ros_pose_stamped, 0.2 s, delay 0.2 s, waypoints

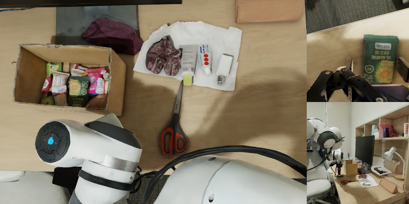R 531 368 12, -1 -1 -100, 40 92 -2, 73. Camera 469 132 868, 19 12 -97, -14 -98 -15
pose: {position: {x: 0.5309, y: 0.3684, z: 0.0120}, orientation: {x: -0.203, y: -0.979, z: 0.007, w: 0.002}}
gripper: {position: 0.0728}

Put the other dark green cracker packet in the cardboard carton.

pose: {position: {x: 0.5337, y: 0.3722, z: 0.0090}, orientation: {x: -0.214, y: -0.977, z: 0.003, w: -0.001}}
gripper: {position: 0.0729}
